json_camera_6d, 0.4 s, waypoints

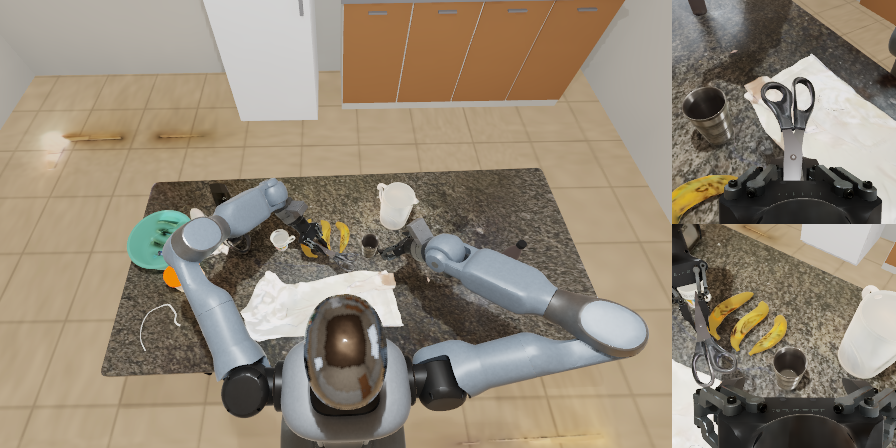R 178 60 1158, -33 -4 94, 81 -53 26, 103. L -37 99 1267, 56 66 50, -50 75 -43, 20. Camera 1280, -1 -51 -86
{"right": {"position": [0.178, 0.060, 1.158], "rotation": [-0.491, -0.845, -0.210, 0.806, -0.533, 0.257], "gripper": 0.103}, "left": {"position": [-0.037, 0.099, 1.267], "rotation": [0.659, 0.003, -0.752, -0.500, 0.749, -0.435], "gripper": 0.020}}

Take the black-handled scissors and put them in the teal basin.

{"right": {"position": [0.182, 0.062, 1.155], "rotation": [-0.482, -0.850, -0.212, 0.812, -0.524, 0.257], "gripper": 0.103}, "left": {"position": [-0.039, 0.098, 1.268], "rotation": [0.655, 0.005, -0.756, -0.505, 0.747, -0.433], "gripper": 0.000}}
